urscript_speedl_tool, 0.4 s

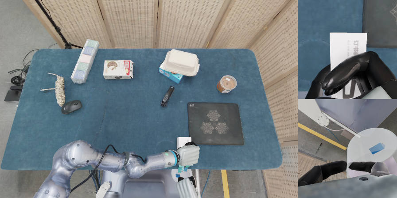R 199 918 -119, 32 92 21, -55 0 83, 1, tips 5 101 102, -10 110 137, -18 87 88, -34 86 78, -50 86 70. L 172 811 30, 0 98 21, 100 1 -1, 53, tips -8 91 121, 4 134 142, 15 84 91, 30 86 78, 46 87 67. Camera 851, 0 94 34, 100 0 0

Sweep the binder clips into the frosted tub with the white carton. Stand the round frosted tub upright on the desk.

speedl(in_tool([0.001, 0.000, 0.001, 0.00, 0.00, 0.00]), a=5) # right
rq_move(255) # right
set_thumb([0.000, 0.000, 0.000]) # right
set_index([0.000, 0.000, 0.000]) # right
set_middle([0.000, 0.000, 0.000]) # right
set_ring([0.000, 0.000, 0.000]) # right
set_little([0.000, 0.000, 0.000]) # right
speedl(in_tool([-0.048, -0.007, -0.038, 0.00, -0.01, 0.01]), a=5) # left
rq_move(236) # left
set_thumb([0.000, 0.000, 0.000]) # left
set_index([0.000, 0.000, 0.000]) # left
set_middle([0.000, 0.000, 0.000]) # left
set_ring([0.000, 0.000, 0.000]) # left
set_little([0.000, 0.000, 0.000]) # left
